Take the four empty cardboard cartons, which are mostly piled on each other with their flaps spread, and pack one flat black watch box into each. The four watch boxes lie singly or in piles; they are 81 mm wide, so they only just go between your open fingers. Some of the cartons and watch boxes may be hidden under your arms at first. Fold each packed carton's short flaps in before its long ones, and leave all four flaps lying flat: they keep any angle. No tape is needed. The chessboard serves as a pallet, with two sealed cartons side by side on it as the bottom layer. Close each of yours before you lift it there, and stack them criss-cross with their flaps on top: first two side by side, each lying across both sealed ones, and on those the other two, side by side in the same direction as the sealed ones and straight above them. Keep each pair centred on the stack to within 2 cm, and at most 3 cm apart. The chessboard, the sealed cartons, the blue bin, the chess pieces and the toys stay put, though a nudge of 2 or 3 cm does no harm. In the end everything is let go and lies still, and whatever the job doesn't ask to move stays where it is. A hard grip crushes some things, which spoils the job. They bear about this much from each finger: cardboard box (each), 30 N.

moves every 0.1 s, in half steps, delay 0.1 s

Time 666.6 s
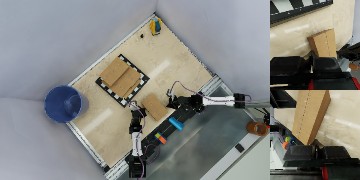C584 R558827257423564492535551578000 L515828253522571567581448528000

hold
hold
R483496495500508504500 L505498504498504499500
R463490490501518509500 L507498509499508497500
R463490485501524509500 L511500515496514499500
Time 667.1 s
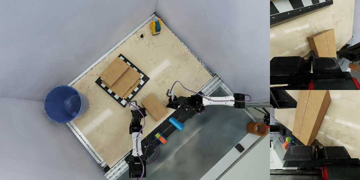C584 R558827256423564492535551578000 L515828253522570567581448527000

R468486489500528511500 L514504514496522499500
R465476486497534514500 L519506523494530498500
R461472478495536517500 L523508533495536496500
R455472463494532515500 L535506542496540494500
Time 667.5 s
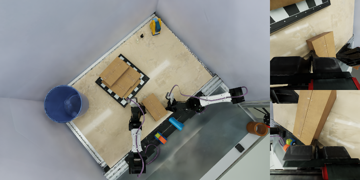C584 R555828251423564497540551576000 L515828258527571565583449522000

R452478459495530513500 L544504541496542494500
R448480464495530513500 L551502533496544494500
R445482465495528513500 L557502529494544493500
R440482472496528511500 L565504522494544493500
